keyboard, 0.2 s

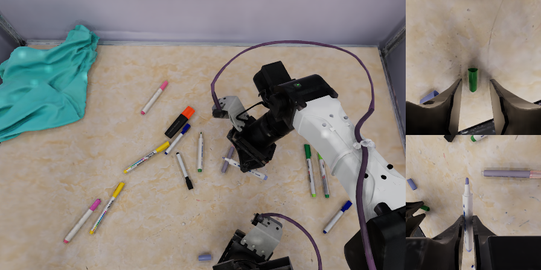R 91 642 175, -53 83 -18, 39 43 81, 12. L 76 726 -35, 20 91 36, 86 1 -51, 34. Camera 747, 0 93 36, 100 1 0

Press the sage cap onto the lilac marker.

R> x12
